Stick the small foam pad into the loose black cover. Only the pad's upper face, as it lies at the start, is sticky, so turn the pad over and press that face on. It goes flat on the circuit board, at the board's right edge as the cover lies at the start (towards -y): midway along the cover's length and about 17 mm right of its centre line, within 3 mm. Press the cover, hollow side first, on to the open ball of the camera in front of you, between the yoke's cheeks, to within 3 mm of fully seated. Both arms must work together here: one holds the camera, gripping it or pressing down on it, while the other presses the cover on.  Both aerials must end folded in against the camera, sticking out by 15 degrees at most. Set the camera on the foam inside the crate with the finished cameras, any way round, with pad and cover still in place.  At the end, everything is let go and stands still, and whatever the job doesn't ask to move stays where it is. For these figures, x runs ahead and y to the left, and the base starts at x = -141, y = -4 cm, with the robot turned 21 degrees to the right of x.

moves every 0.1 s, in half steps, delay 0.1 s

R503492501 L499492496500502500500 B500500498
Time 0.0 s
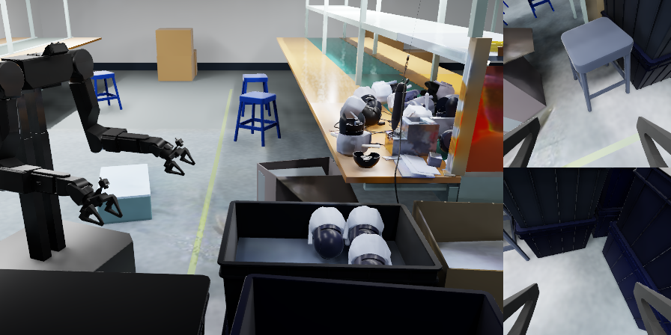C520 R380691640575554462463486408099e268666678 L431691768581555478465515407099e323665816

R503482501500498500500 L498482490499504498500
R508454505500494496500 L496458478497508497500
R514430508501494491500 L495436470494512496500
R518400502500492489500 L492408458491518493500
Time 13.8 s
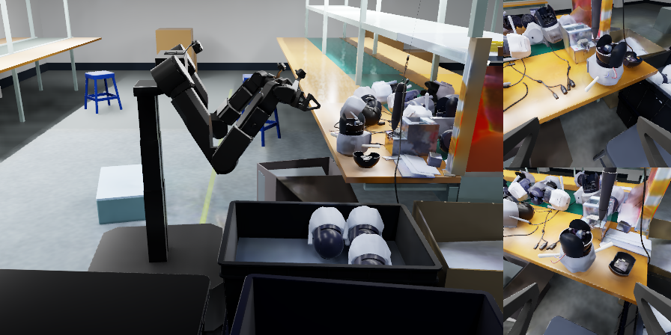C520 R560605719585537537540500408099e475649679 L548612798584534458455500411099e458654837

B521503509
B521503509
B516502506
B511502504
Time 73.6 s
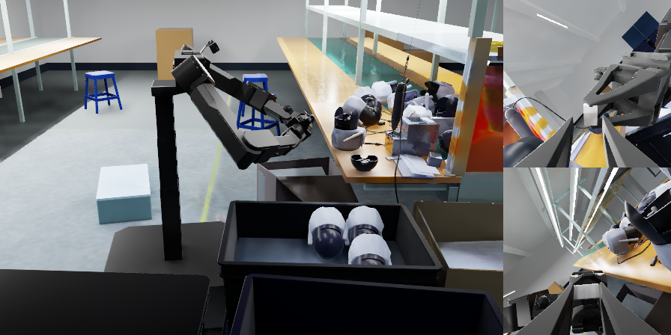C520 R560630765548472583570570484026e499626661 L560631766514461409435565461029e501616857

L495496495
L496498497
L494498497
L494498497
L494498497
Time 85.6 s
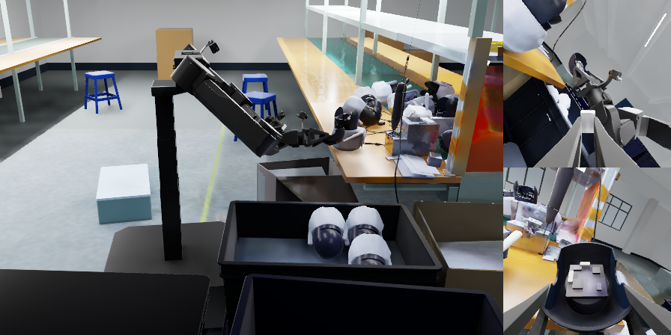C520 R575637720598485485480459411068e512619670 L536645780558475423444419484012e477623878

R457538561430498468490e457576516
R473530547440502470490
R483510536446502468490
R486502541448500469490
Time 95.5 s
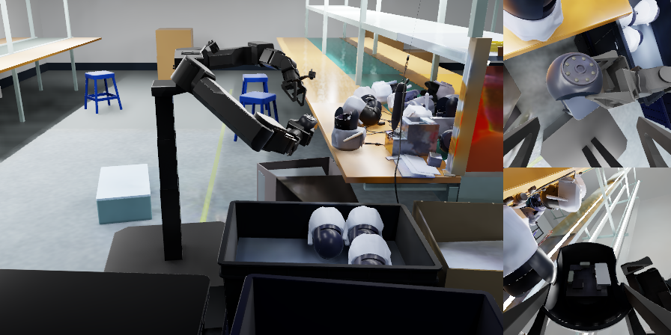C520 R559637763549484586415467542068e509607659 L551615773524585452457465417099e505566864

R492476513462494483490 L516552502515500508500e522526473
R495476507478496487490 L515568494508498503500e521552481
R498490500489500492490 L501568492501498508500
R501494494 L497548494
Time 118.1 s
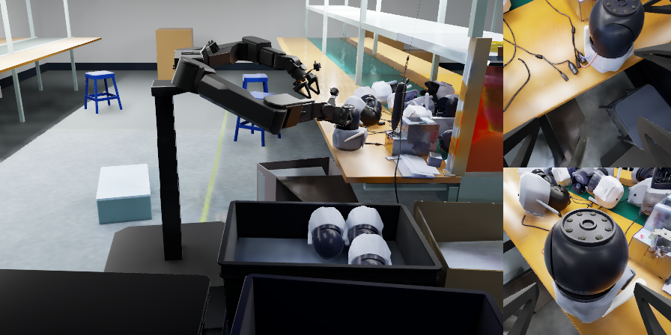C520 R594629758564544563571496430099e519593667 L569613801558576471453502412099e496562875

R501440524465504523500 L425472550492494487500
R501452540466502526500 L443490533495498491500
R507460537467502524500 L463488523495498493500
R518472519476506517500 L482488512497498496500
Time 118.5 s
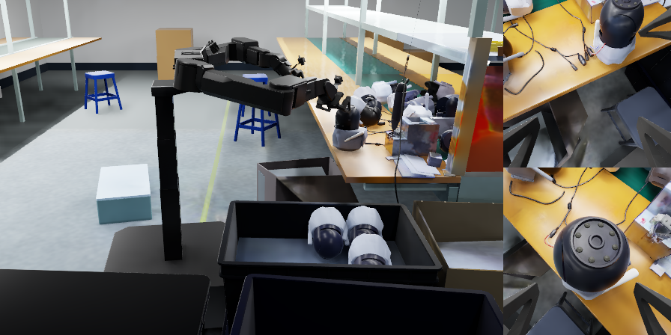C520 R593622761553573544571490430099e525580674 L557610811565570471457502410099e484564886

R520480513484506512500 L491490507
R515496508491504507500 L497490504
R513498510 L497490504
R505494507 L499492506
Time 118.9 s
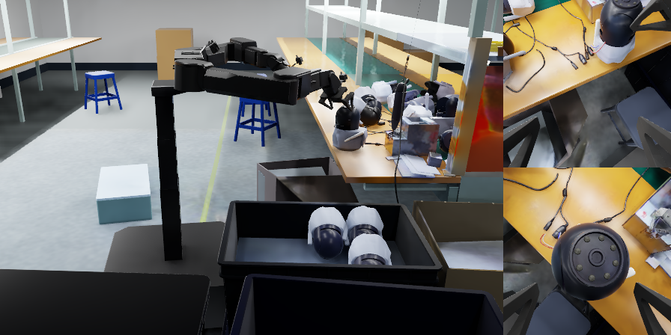C520 R596621763548581533569488429099e529574683 L555610811566570471458502409099e482564888

R503490505 L499492504
R501490506 L499494506
R501490506 L497496504
R501490506
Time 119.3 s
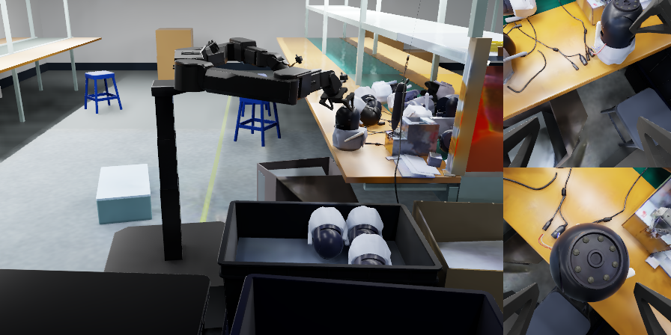C520 R596621763548581533569488429099e529574683 L555609812566569471458502409099e481564888

R501490506
R501490504
R501492504
R500498502
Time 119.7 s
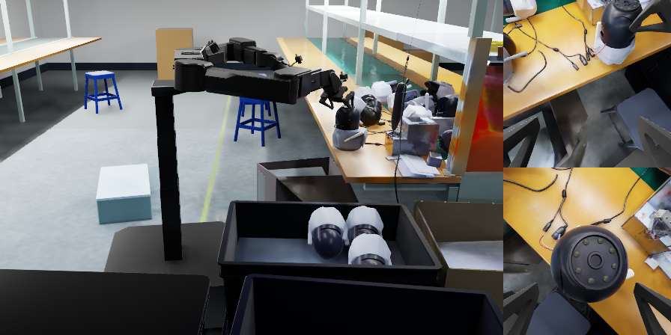C520 R596620763548581533569488429099e529574684 L555608812566569471458501409099e481564888

hold
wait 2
R506510501500496500500
R514520500
R520528499500498502500
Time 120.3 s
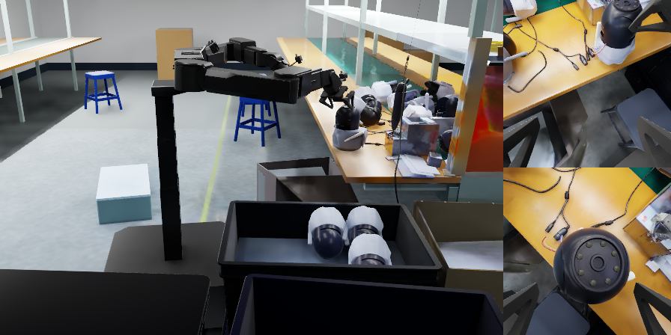C520 R597620764548581535571488431099e529573684 L555608812566569471458501409099e481564888

R516532500
R512530502
R506534501
R504532501
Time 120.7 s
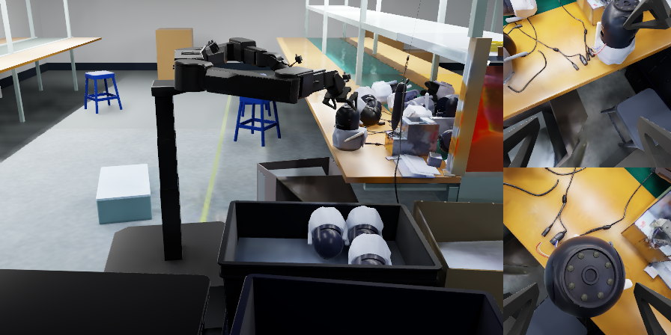C520 R600622765548580536572488431099e530574686 L555608812566569471458501409099e481564888

R504530501
R506528503
R504532503
R502530500
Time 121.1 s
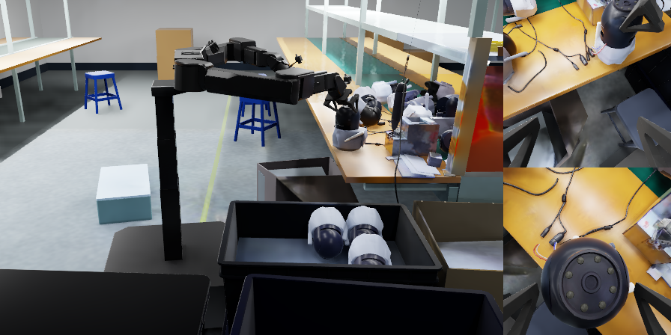C520 R601624766548580536572488431099e530575688 L555608812566569471458501409099e481564888

R501524496
R501518496
R498516498
R498516498
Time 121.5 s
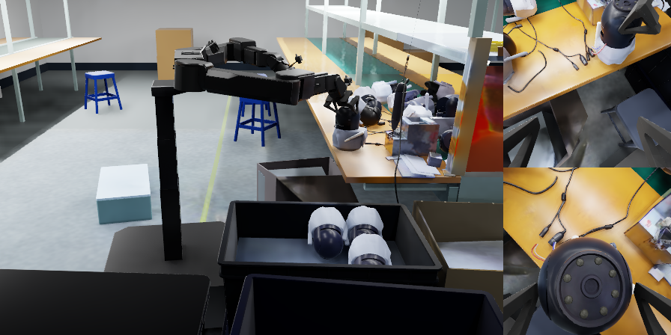C520 R602625766547581536572488431099e531576688 L555608812566569471458501409099e481564888

R498516498
R498514498
R500510498
R500506500
hold
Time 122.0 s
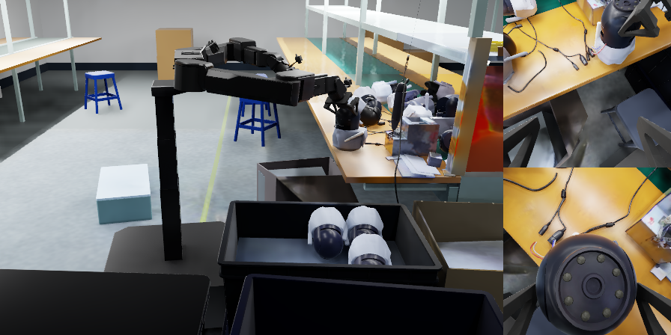C520 R601627766547581535572488431099e531576688 L555608812566569471458501409099e481564888

hold
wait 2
R500502500500500500485
R500502500500500500485
R500502500500500500487
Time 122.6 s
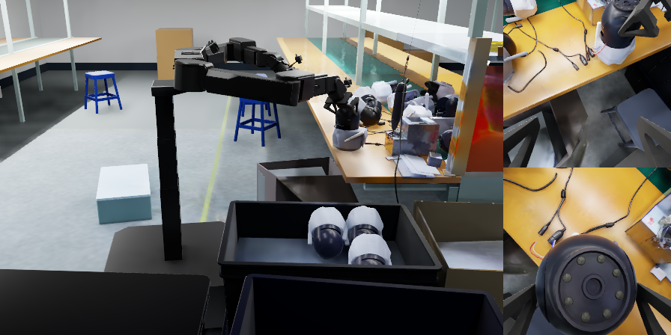C520 R601627766547581535572488431098e531576688 L555608812566569471458501409099e481564888

R500502500500500500487
R500502500500500500487
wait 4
R500498500
R500492500
R497482492
R494470485500504498490
R485464460502510498490
R476462440502510498490
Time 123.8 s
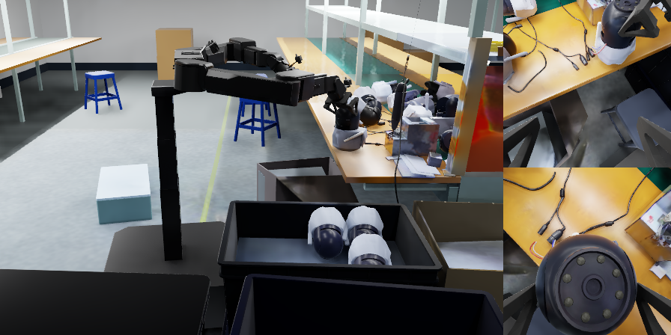C520 R600627765547582533570488430098e529576685 L555608812566569471458501409099e481564888

R470462407503516496490
R466464392503522496490
R455466389503522496490
R450468394505520497490
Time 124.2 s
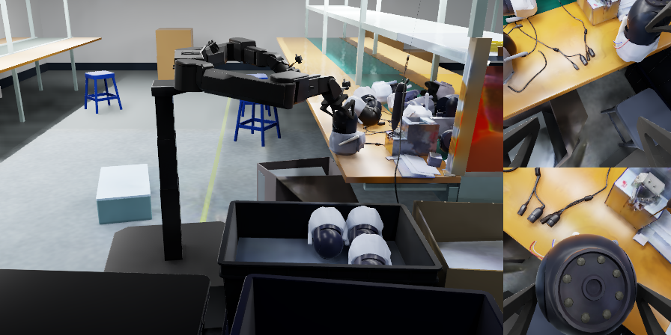C520 R595626747550583525559488421098e524576673 L555608812566569471458501409099e481564888

R448472396505520497490
R448476392505522497490
R448474390505522495490
R450472390503522494490
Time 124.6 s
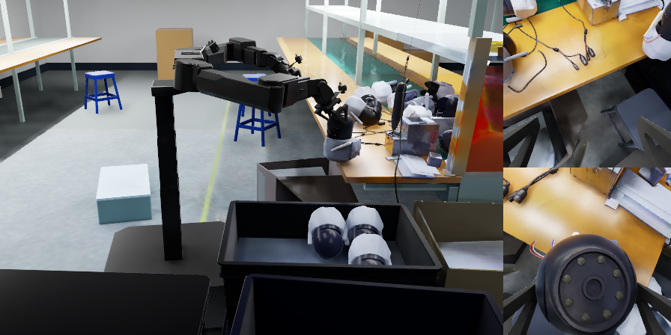C520 R584626722554583515543488411098e512575655 L555608812566569471458501409099e481564888

R450472392503522494490
R450474394503522494490
R444480393503524494490
R442484393503526492490
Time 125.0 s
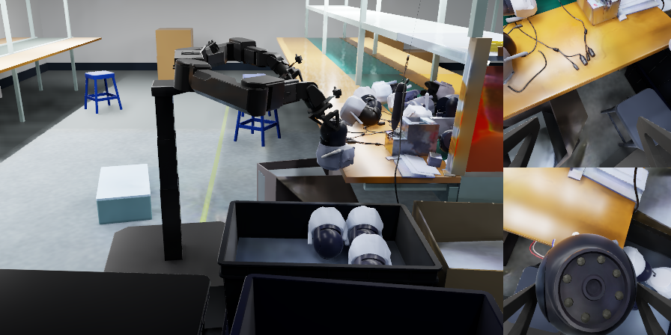C520 R574626700555583505527488404098e497574642 L555608812566569471458501409099e481564888

R437490399503524492490
R433494402503524494490
R431496402503526496490
R431496402503526494490
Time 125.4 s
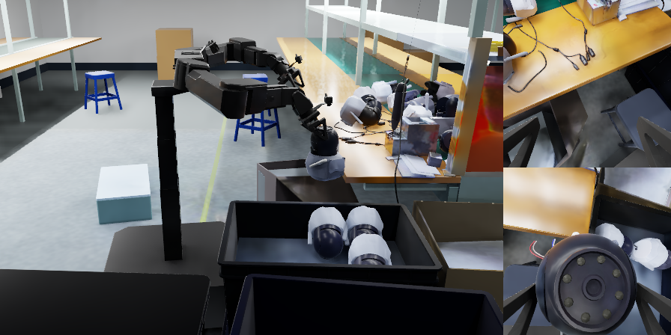C520 R561629679556583494509487401098e481573632 L555608812566569471458501409099e481564888

R431498402503526494490
R429500399503528496490
R431498400501528494490
R431500400501526496490
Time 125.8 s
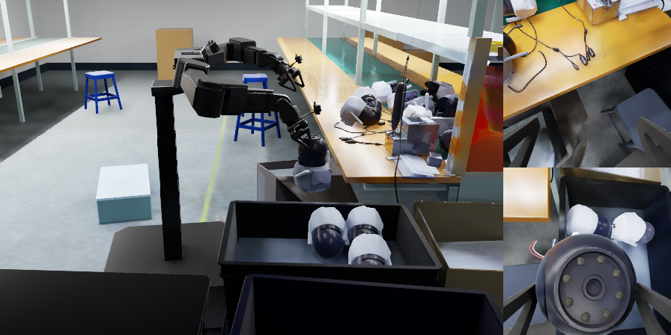C520 R549631659555582484490487401098e464570627 L555608812566569471458501409099e481564888

R429506399500526498490
R429514397500528498490
R427526401500526498490
R429530401500526498490
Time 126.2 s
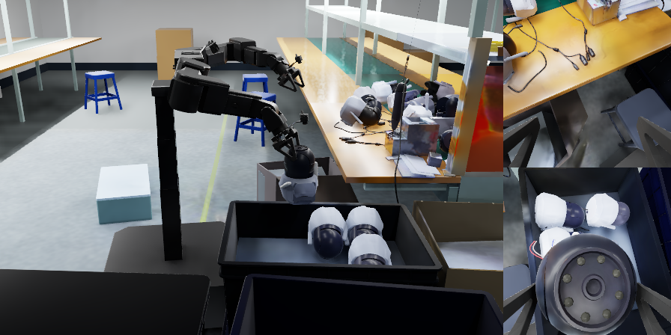C520 R536636642553581476474489404098e450565625 L555608812566569471458501409099e481564888

R427540397500528500490
R429544397498526500490
R434556408498524500490
R439562415498522500490
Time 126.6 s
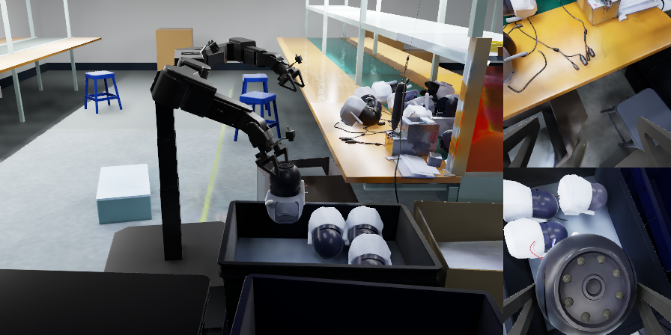C520 R525645628550581470462489408098e443563625 L555608812566569471458501409099e481564888

R455574433500516500490
R463584445500514500490
R479596463498510502490
R496606483
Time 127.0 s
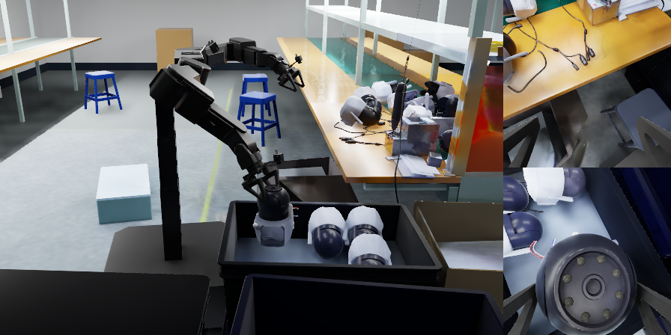C520 R516661616547581465453489412098e446564625 L555608812566569470458501409099e481564888

R504598499
R501584492
R500560484
R500546484
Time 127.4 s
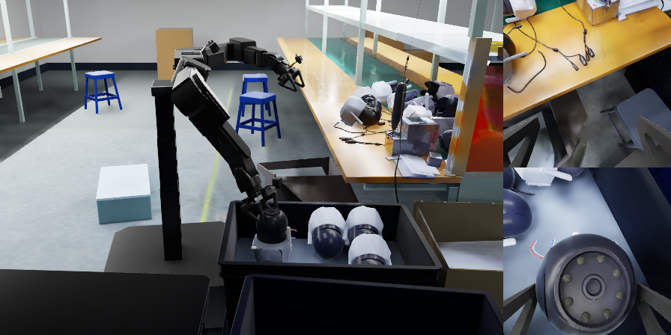C520 R516682616546582465454489412098e462572626 L555608812566569470458501409099e481564888

R504528486
R504518488
R505508491
R505504493
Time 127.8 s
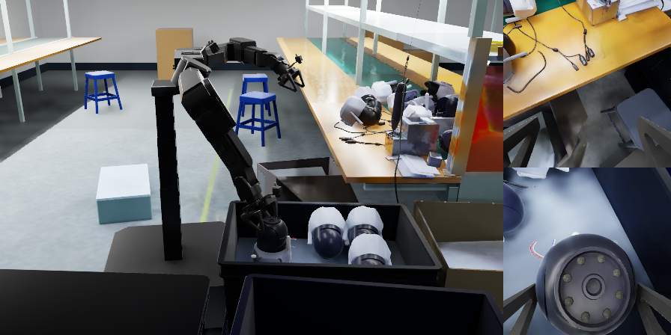C520 R516686615546581465453489412098e468575627 L555608812566569470458501409099e481564888

R503504494
R501504496
R501504496
R501504496
R500504498
R501504496
R500504498
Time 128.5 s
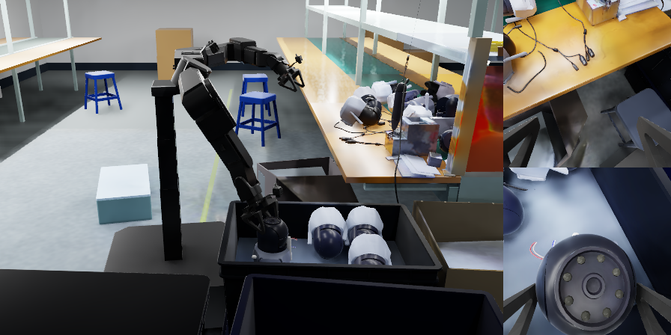C520 R516686615547581464453489413098e468575627 L555608812566569470458501409099e481564888

R500504498
R500504498
R500504498
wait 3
R500504498500502500514
hold
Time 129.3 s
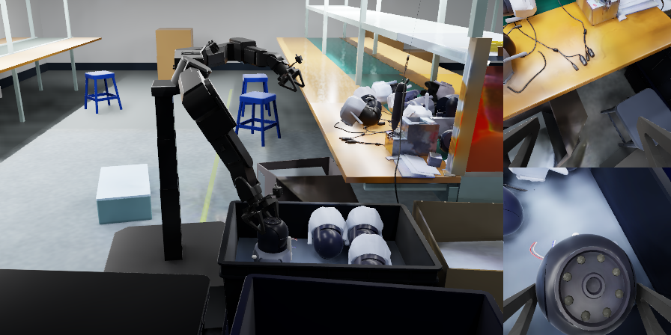C520 R516686615547581464453489413098e468575627 L555608812566569470458501409099e481564888

R500504498
hold
hold
hold
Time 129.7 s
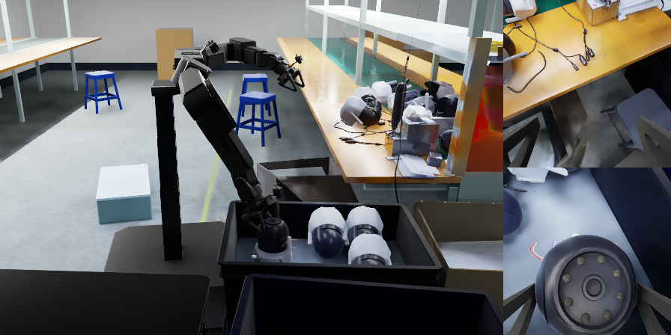C520 R517686615547581464452489413099e468575627 L555608812566569470458501409099e481564888

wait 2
R496492503
R491486507
R484466516
R475450523
R475430523
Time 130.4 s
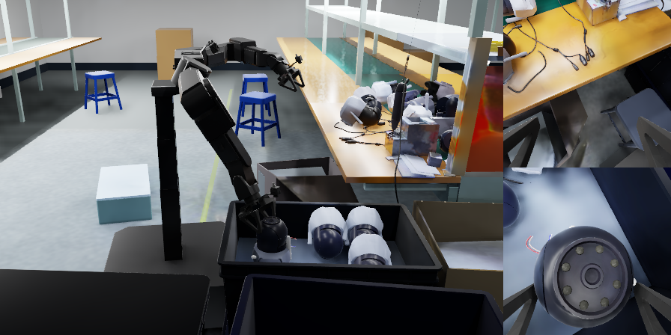C520 R512685616544582463452486413100e465574627 L555608812566569470458501409099e481564888

R488420531503498492500
R500402532505498491500
R502390531505498493500
R507380523501498490500e412442506
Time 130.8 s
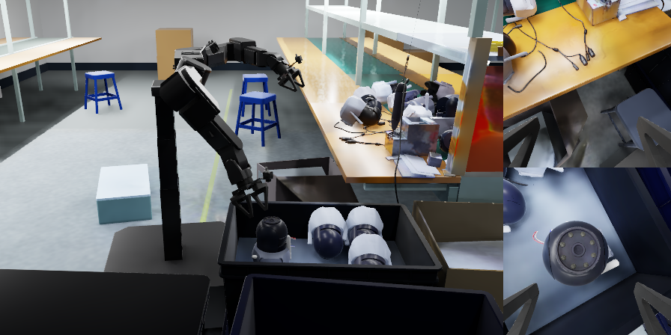C520 R507671618542583463452486413100e451565625 L555608812566569470458501409099e481564888

R507382521501498490500e420444511
R500416518501496496500
R500438512499498494500
R507464511499496494500
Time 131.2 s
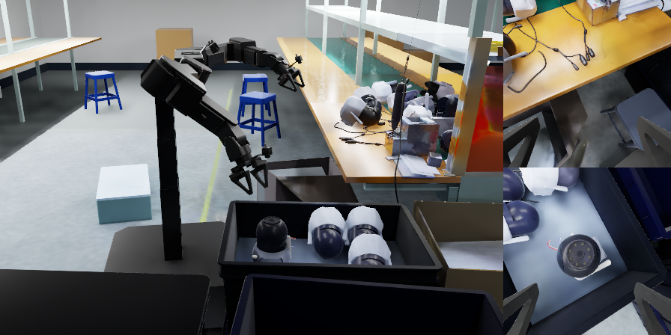C520 R507652620544582463451488414100e438557626 L555608812566569470458501409099e481564888

R507480511501496494500
R503488505
R502488502
R502488500
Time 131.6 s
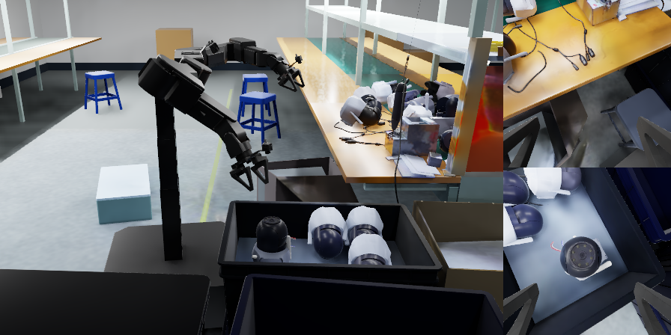C520 R507651621545582464452489413100e436556627 L555608812566569470458501409099e481564888

R502488500
R504490503
R503494505
R504498503
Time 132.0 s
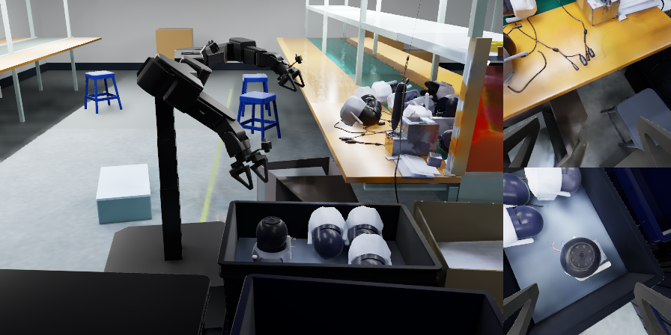C520 R507650622546581464452489413100e435556627 L555608812566569470458501409099e481564888

hold
hold
hold
hold
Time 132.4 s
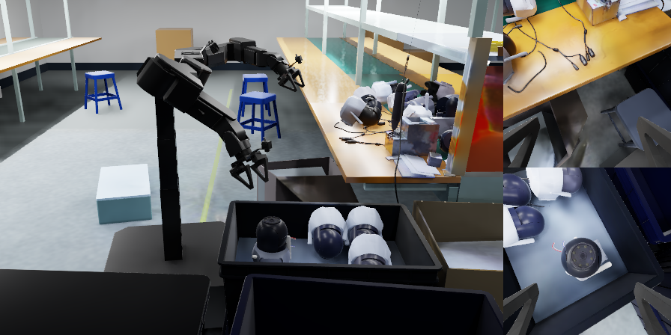C520 R507650622546581464452489413100e435555627 L555608812566569470458501409099e481564888

hold
hold
hold
hold
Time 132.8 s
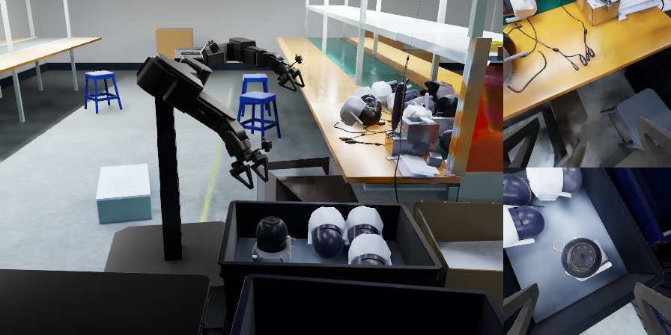C520 R507650622546581464452489413100e435555627 L555608812566569470458501409099e481564888

hold
hold
hold
hold
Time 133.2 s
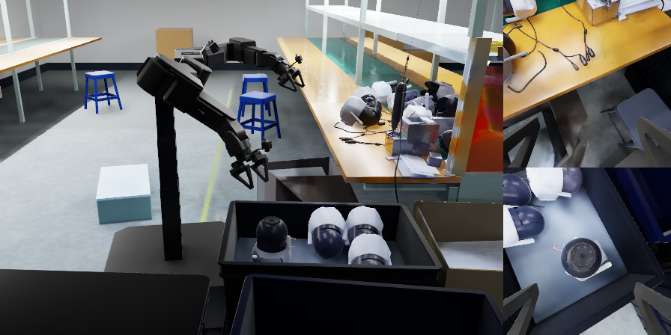C520 R507650622546581464452489413100e435555627 L555608812566569470458501409099e481564888

done
